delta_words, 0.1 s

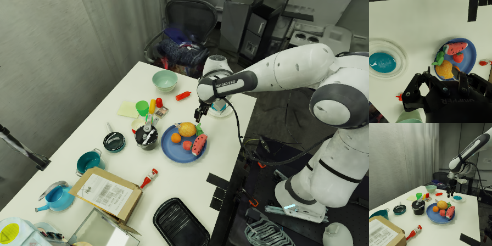R 89 823 595, -12 98 -16, -57 -20 -80, 70. Camera 955, 0 83 56, 100 0 0

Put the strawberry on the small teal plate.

R left 17 up 3 near 34 tipaway 4 cw 1 tipright 2 close 1
